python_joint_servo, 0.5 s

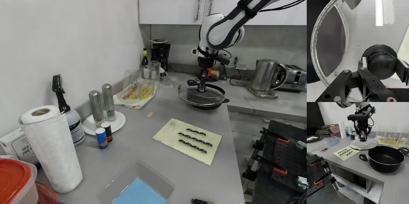R joints -15 11 5 -129 -5 139 -27, 528 -101 188, -2 -2 -100, -33 94 -1, 47. Camera 259 645 495, 56 -69 -47, -77 -63 1
arm.servo_j([-0.268, 0.197, 0.080, -2.245, -0.080, 2.432, -0.463])
arm.gripper.move(0.047)

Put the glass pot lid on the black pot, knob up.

arm.servo_j([-0.377, 0.310, 0.038, -2.080, -0.031, 2.398, -0.676])
arm.gripper.move(0.006)
